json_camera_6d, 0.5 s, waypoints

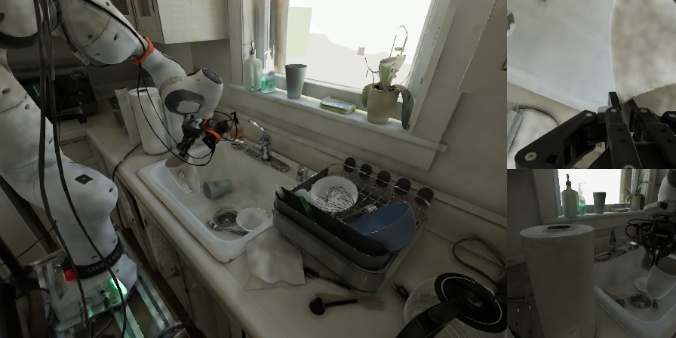R -266 -61 943, -44 61 66, -31 59 -74, 6. Camera 577, -1 -84 -54
{"arm": {"position": [-0.266, -0.061, 0.943], "rotation": [0.846, 0.529, 0.073, -0.307, 0.594, -0.743], "gripper": 0.006}}

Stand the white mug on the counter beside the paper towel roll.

{"arm": {"position": [-0.343, -0.161, 0.961], "rotation": [0.618, 0.783, -0.072, -0.636, 0.443, -0.632], "gripper": 0.000}}
